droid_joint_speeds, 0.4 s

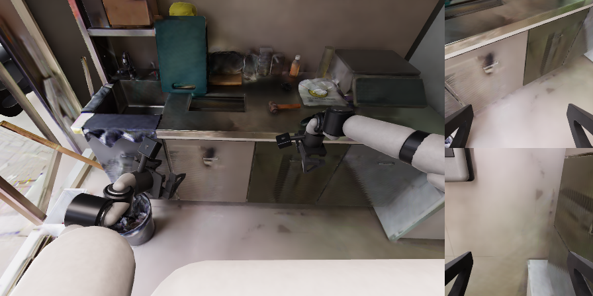R joints -41 38 -50 -83 -25 29 -71, 554 -220 103, 1 1 -100, 100 -2 1, 89. L joints 35 43 22 -143 28 35 -29, 461 205 170, 72 -50 -48, -56 -83 3, 89. Torso joints 720. Base. Camera 65 63 660, 70 -1 -71, -1 -100 1

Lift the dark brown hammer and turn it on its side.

[-0.03, -0.04, -0.01, 0.05, -0.04, -0.07, -0.05, 0.01, 0.01, 0.03, 0.01, 0.03, 0.01, -0.03, -0.05, 0.01, 0.000, 0.000, 0.000, 0.000]
